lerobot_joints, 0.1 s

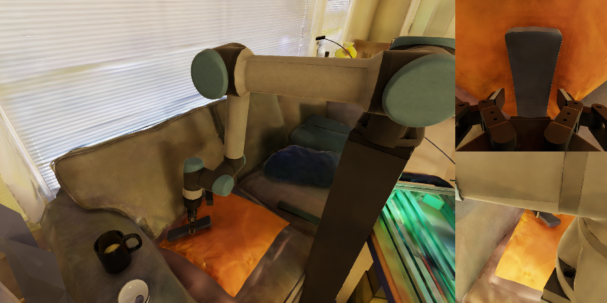R joints -165 3 83 -177 -81 142, 484 316 120, -4 16 -99, -80 59 13, 69. Camera -75 672 907, 59 -60 -55, -72 -70 0
{"j1.pos": -164.6, "j2.pos": 3.4, "j3.pos": 83.1, "j4.pos": -177.0, "j5.pos": -80.5, "j6.pos": 142.2, "grip.pos": 81}

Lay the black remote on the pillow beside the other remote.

{"j1.pos": -164.3, "j2.pos": 3.3, "j3.pos": 83.3, "j4.pos": -177.0, "j5.pos": -80.5, "j6.pos": 142.5, "grip.pos": 34}
